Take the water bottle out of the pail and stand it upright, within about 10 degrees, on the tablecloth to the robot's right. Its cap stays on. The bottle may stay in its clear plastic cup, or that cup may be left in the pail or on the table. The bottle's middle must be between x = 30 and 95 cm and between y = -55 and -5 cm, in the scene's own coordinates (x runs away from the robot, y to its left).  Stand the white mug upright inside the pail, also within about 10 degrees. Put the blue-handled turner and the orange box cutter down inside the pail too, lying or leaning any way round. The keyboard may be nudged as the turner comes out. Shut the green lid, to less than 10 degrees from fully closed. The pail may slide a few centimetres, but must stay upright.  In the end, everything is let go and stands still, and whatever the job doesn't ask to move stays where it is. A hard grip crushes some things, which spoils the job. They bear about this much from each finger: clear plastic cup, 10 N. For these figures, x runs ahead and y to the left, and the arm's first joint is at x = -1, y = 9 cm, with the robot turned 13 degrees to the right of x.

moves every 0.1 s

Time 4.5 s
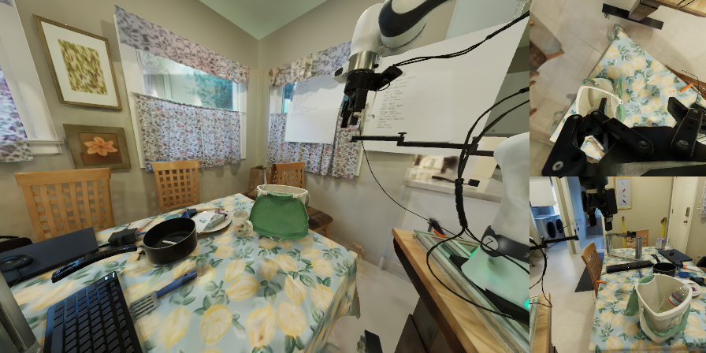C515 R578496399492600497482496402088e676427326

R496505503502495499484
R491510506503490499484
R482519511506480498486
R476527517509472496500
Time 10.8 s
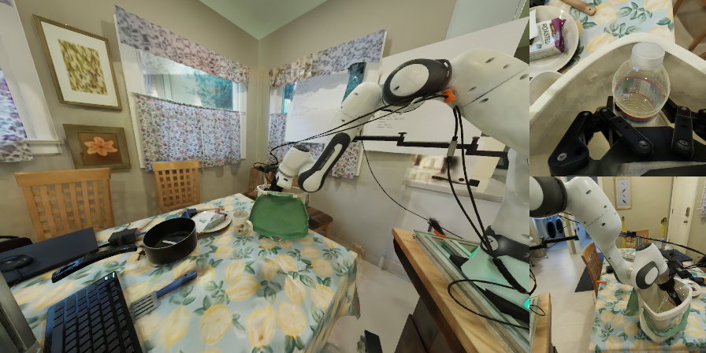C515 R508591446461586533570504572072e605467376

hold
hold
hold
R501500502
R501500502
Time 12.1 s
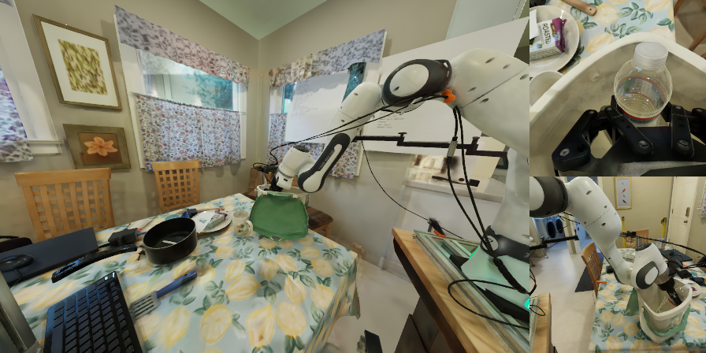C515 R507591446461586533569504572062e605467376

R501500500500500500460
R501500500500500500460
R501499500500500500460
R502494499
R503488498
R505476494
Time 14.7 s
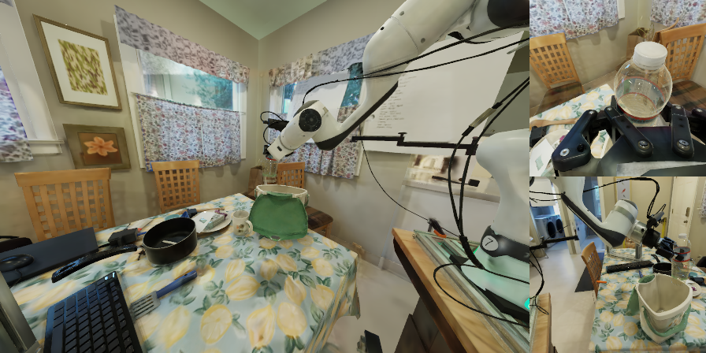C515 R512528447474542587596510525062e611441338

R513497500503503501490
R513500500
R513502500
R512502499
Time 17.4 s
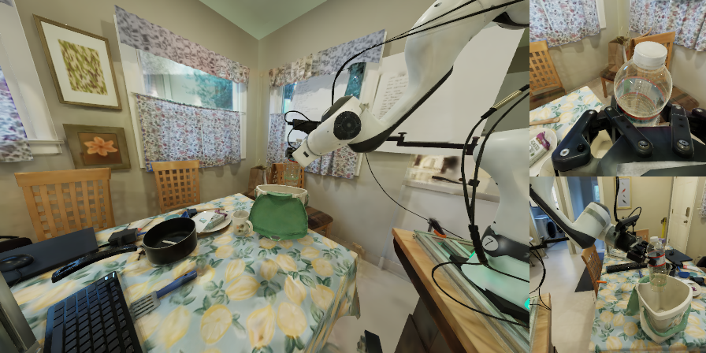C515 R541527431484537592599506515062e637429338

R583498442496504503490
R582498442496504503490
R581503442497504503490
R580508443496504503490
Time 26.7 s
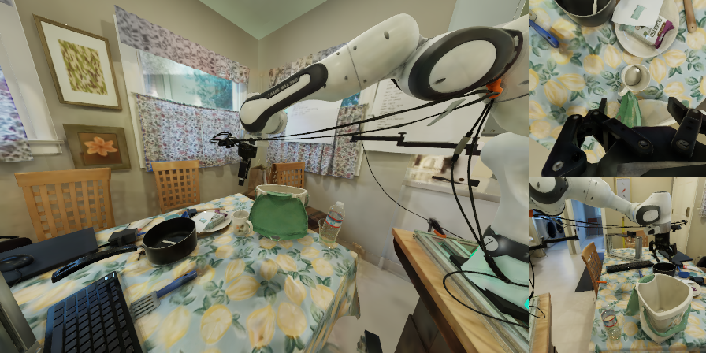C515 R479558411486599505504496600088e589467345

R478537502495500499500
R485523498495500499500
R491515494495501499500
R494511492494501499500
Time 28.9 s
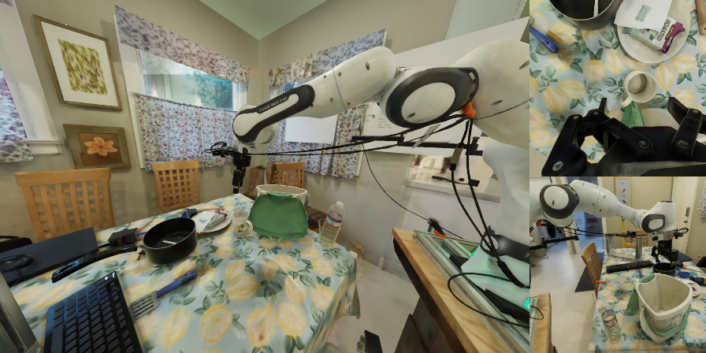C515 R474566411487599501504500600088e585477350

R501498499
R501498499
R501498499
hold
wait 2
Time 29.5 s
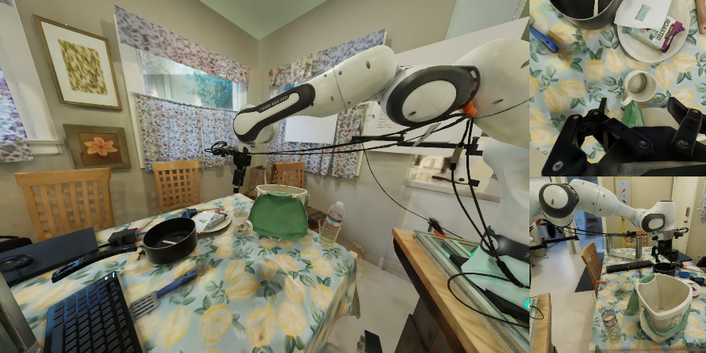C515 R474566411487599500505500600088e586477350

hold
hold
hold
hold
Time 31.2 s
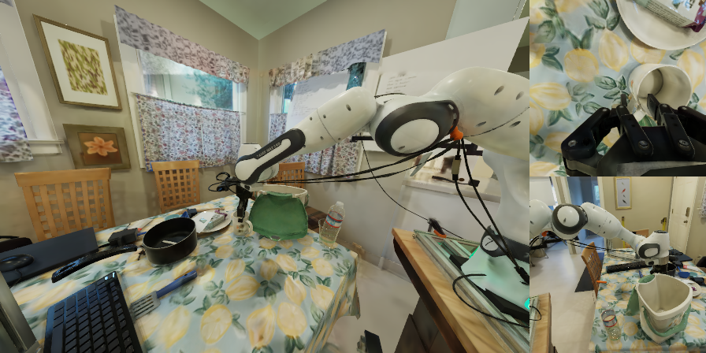C515 R478602410490599502509499600036e581492350

R486522503498502503500e497533505
R487515503499501503500
R489511502
R489508500
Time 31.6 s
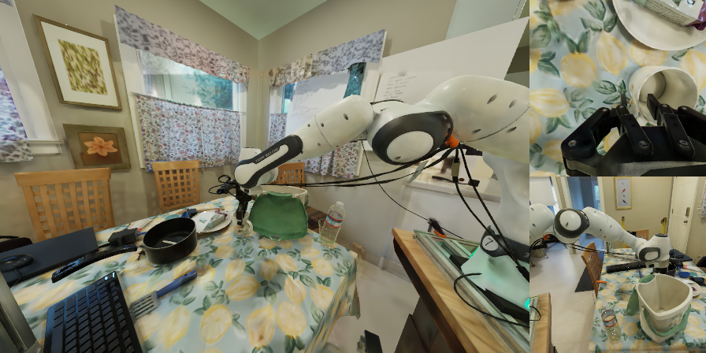C515 R477605411488599501511500599036e581496351

R490506500
R491506501
R492507501
R492506501
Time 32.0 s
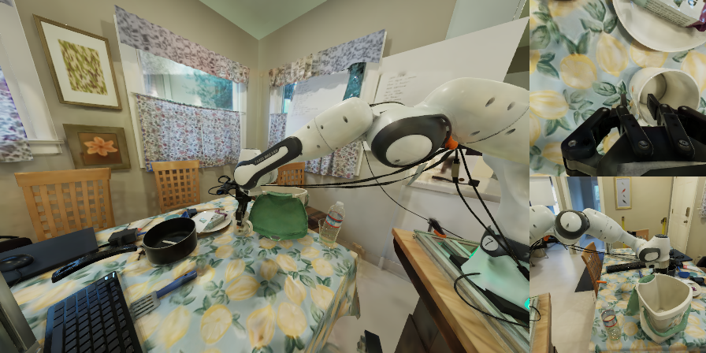C515 R476606411488599502511500599036e580498351

R492502500
R493498499
R494494500
R497494501
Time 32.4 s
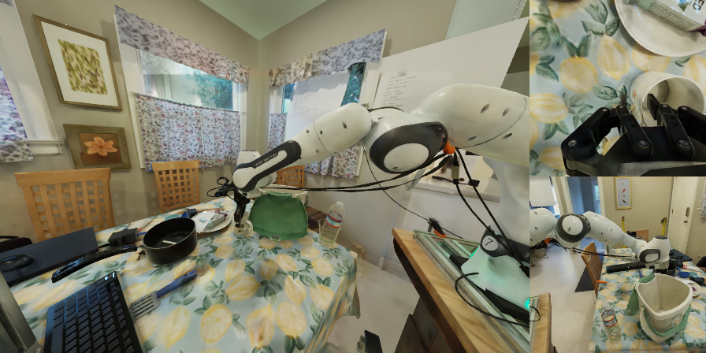C515 R475607411487599502510499600036e580501351

R500495501
R501498501
R502500500
R502500498
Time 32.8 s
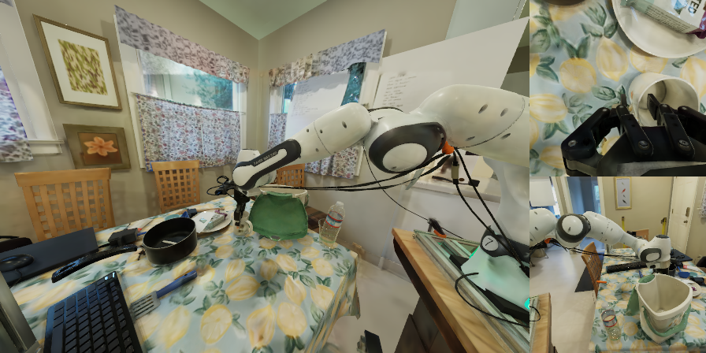C515 R474606412487599501510500600036e580501352

R501500498
R501500498
R501500498
R501500498
R501500498
R501500498
R501500498
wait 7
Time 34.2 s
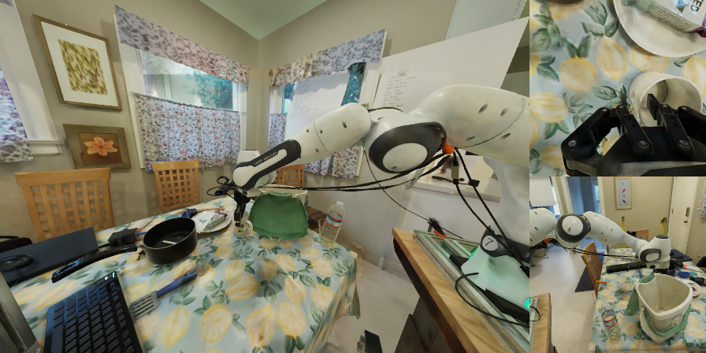C515 R475607411487599501510500600036e580501352

R500498500500500500464
R500498500500500500464
R500499500500500500467
R500500500500500500477
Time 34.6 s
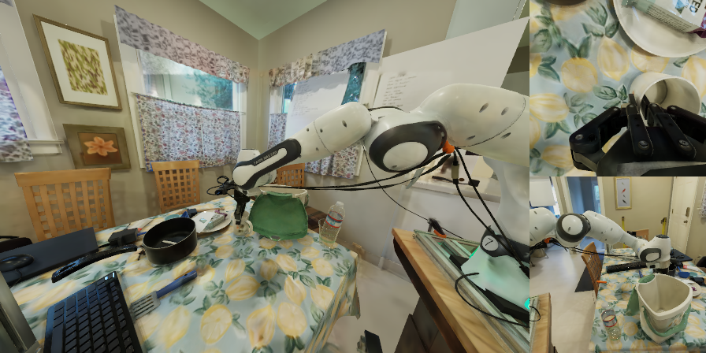C515 R474606411487599501510500599013e580500352

R500500500500500500488
R500500500500500500495
R500500500500500500495
R500500500500500500495
R499495498
R497490496
R494477493
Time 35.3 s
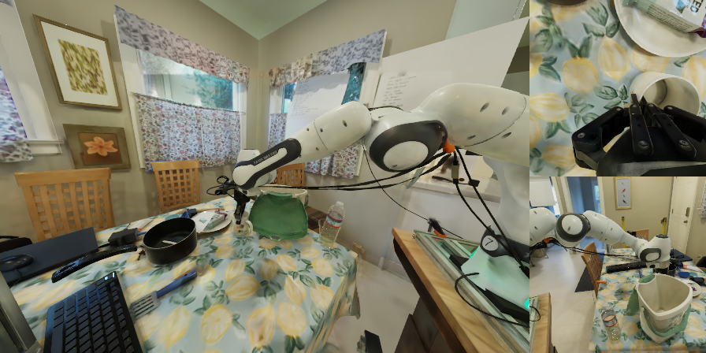C515 R474606411487599501510501599006e580500351

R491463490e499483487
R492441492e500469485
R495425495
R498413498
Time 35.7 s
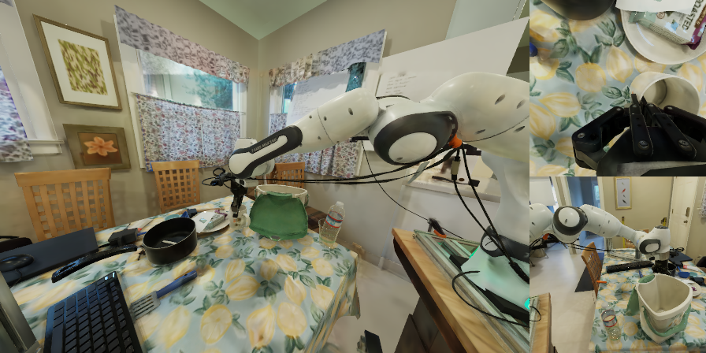C515 R471592408486599501509500600004e581493348

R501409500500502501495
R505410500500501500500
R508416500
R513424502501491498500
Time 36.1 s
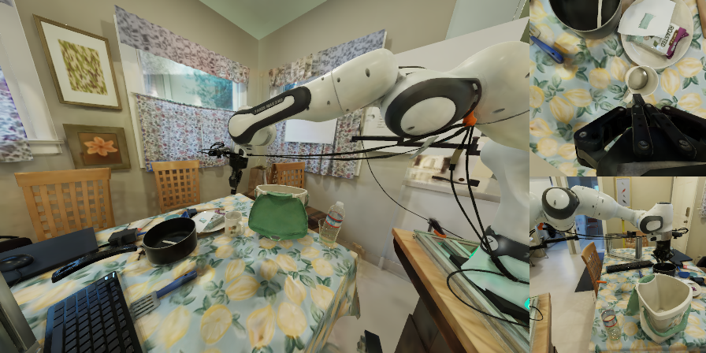C515 R470564408483599500508502600000e583480346

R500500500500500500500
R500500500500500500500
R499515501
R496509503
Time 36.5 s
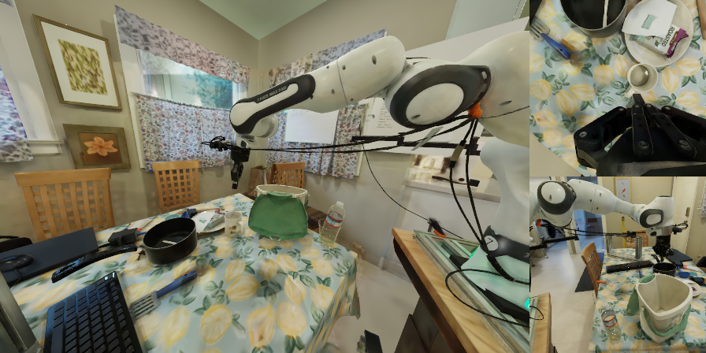C515 R471560406484599497506503600000e585476346

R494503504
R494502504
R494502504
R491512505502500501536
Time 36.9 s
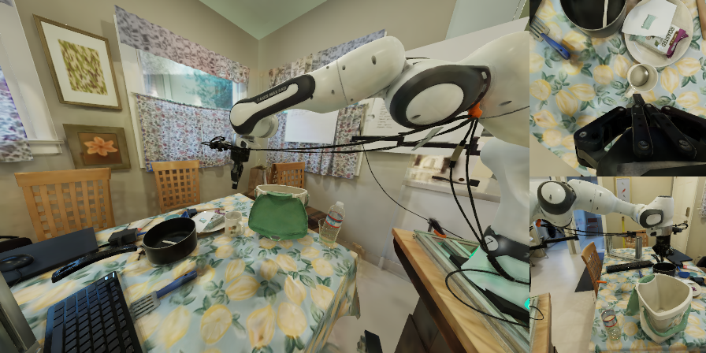C515 R471561407484599498506503600002e585477346

R490522505503499501536
R486541506503497502533
R483556507503495502523
R480566508503494503513
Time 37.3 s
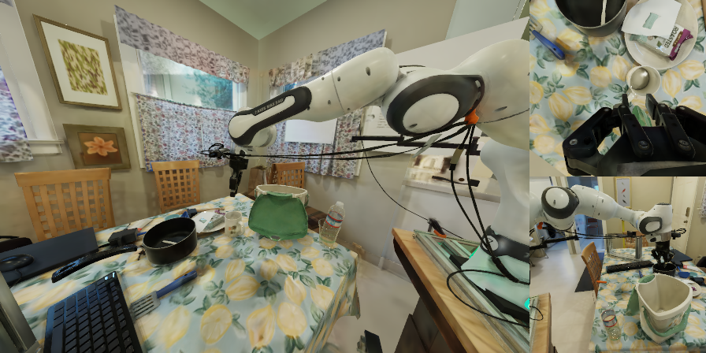C515 R470571407483599499503501600034e583482346

R478570511503493503505
R481566511503494503500
R484562510502496503500
R486555507501497503500
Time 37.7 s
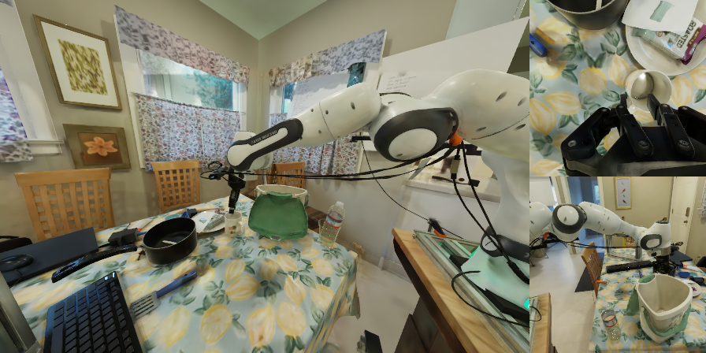C515 R468591408483599501499499600036e581495349

R487550505500498503500
R487541504500498503500
R487535504
R488526504
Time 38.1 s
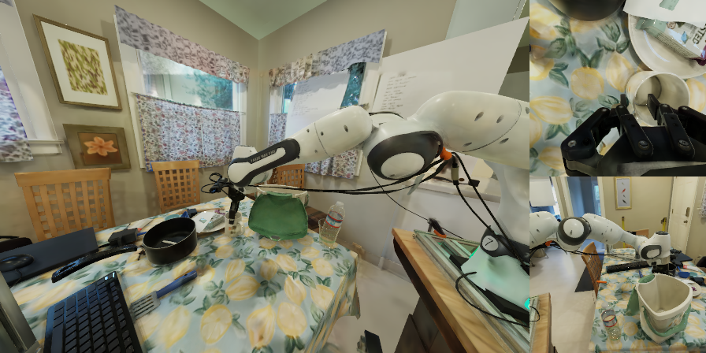C515 R467603409483599501498498600036e580505352

R488519503
R489511502
R490506501
R491503501
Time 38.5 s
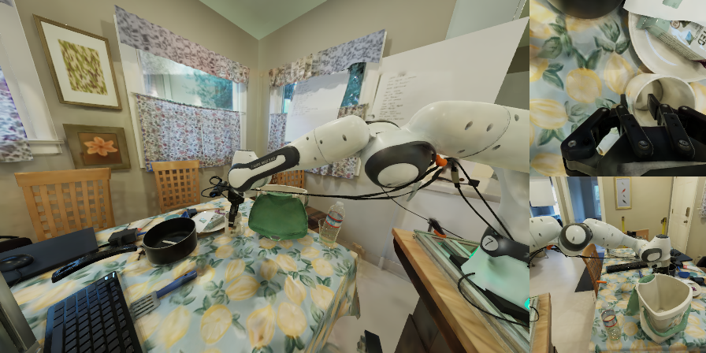C515 R466607409482598501497498600036e581510354

R492502500
R493502500
R494503500
R495503500
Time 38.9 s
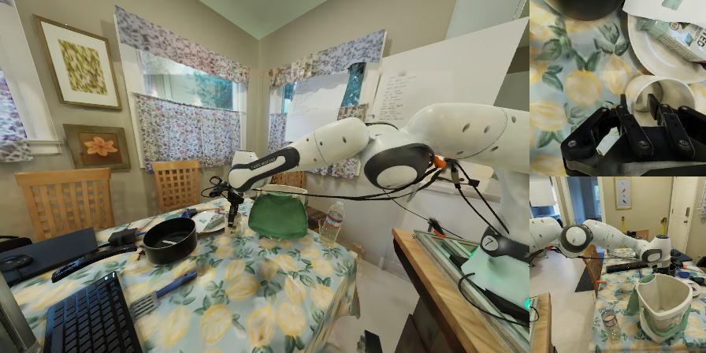C515 R466607410481598501497498600036e581511354

R495501499
R495498499
R496496498
R498496498
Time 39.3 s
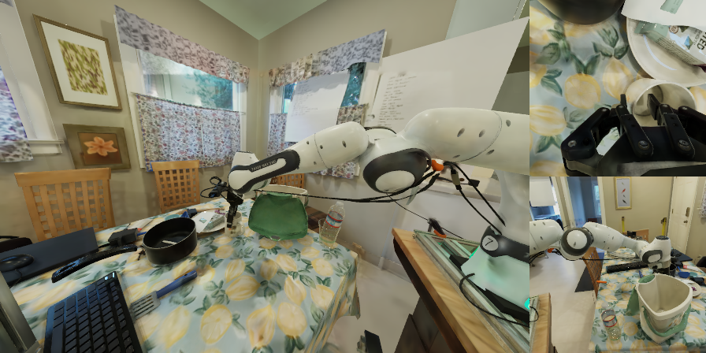C515 R464608410480598501498498600036e582513355

R500497498
R502499499
R503500500
R503500501
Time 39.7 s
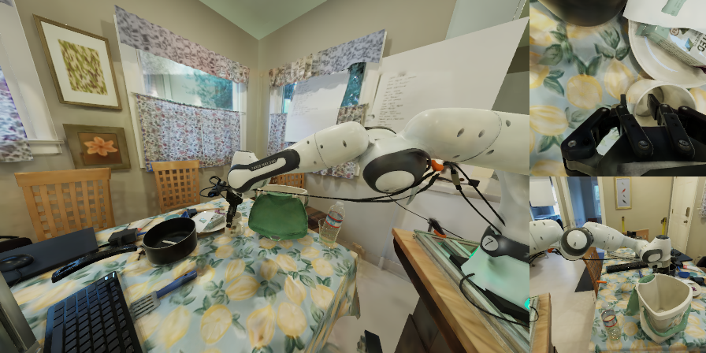C515 R464607409480598501498499600036e582514355

R502500501
R502500501
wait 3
R501499500500500499463
R501499500500500499463
R501499500501500499467
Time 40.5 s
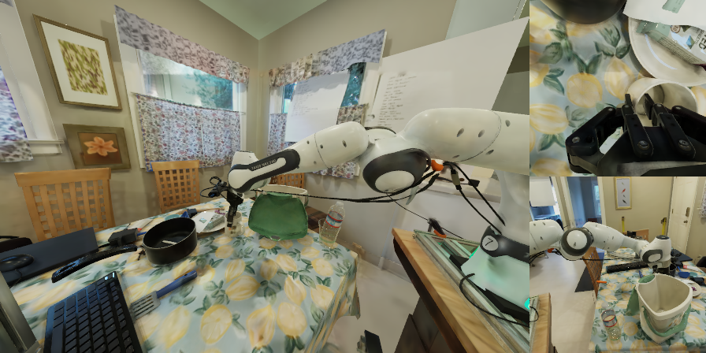C515 R465607409481598500498499600018e582514355

R500498501501500500477
R500498501501500500487
R499499500501500500493
R499499499501500500493
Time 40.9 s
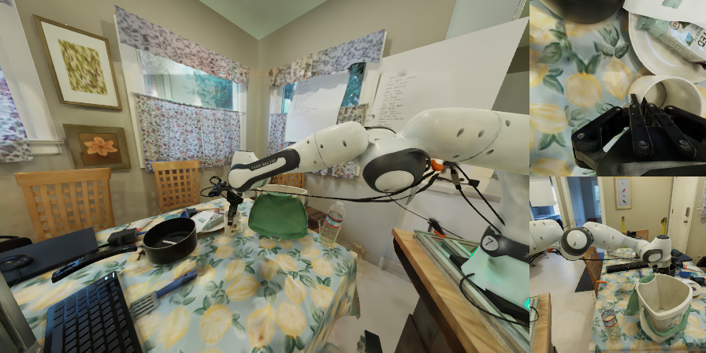C515 R465607410481598501498499600007e582513355

R499499499501500500493
R501494498
R503489497
R508475494
R511461493
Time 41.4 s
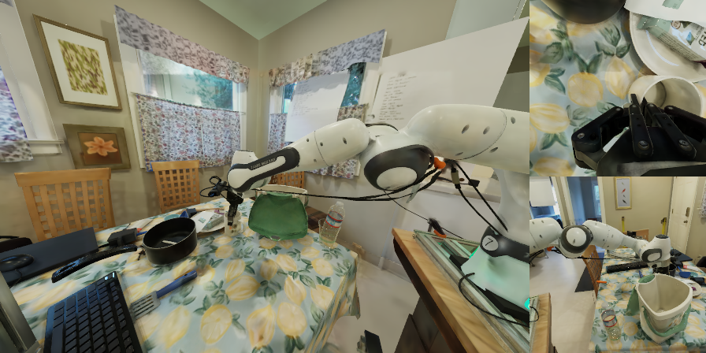C515 R465606409481598501498498600007e581509353

R511437494501499502494
R510420495501499503494
R510408497501499505494
R511405497500499505494
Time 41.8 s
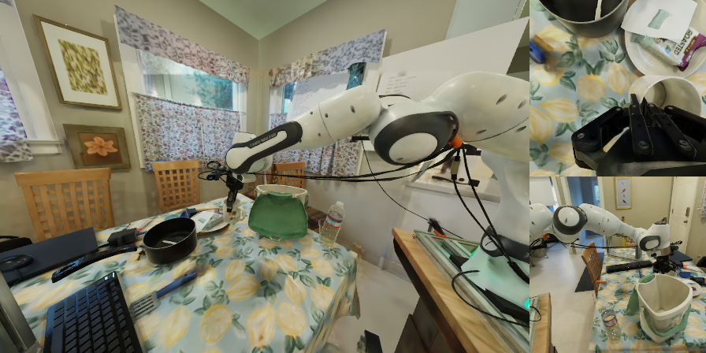C515 R464585408478598504499496600007e581493348

R512407497500497505494
R514410496500496504494
R519417497500486502494
R524422499500476499494
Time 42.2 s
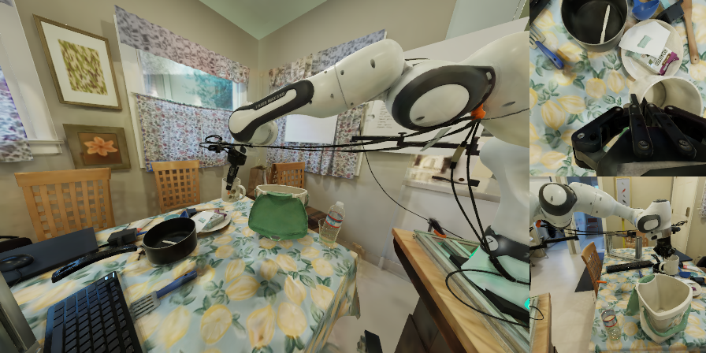C515 R465559408473596503493495600007e585476345

R531433505501468497494
R535442510501464497494
R543457517500462497494
R549469521500460497494
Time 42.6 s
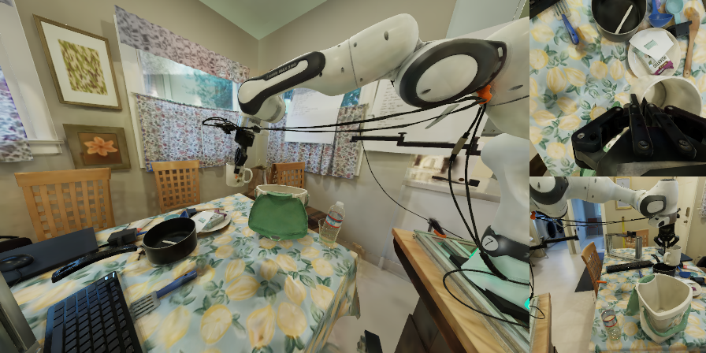C515 R472544411476597497465495594007e589467347

R558481525500460497494
R564488527500459497494
R568492527499459497494
R569493526499459497494
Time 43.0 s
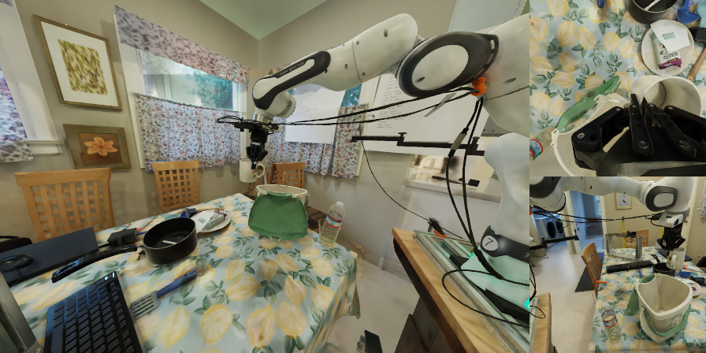C515 R492541422484598488429497570007e596461354

R569492526499459498494
R569491526499459498494
R562491523499462498494
R556491520499466499494
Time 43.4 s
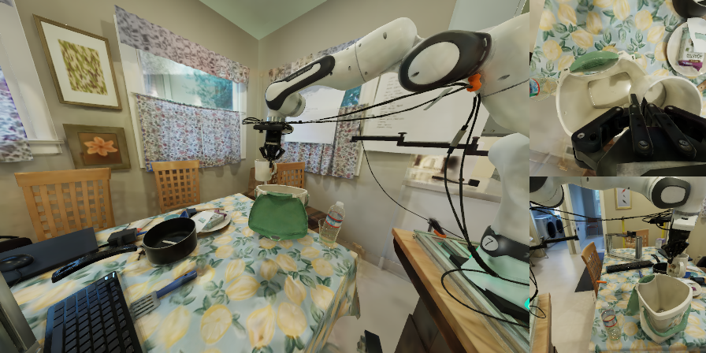C515 R512541433493598483408500540007e601458360

R542492513499473499494
R532492508500478500494
R519493501500485500494
R510493497500490500494
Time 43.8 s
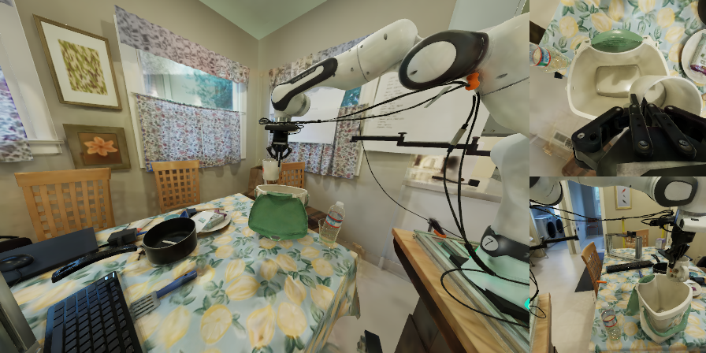C515 R520541437497598483403501523007e603456362

R506493494499494500494
R505493495499495501494
R505492496500496501494
R505492497500497501494
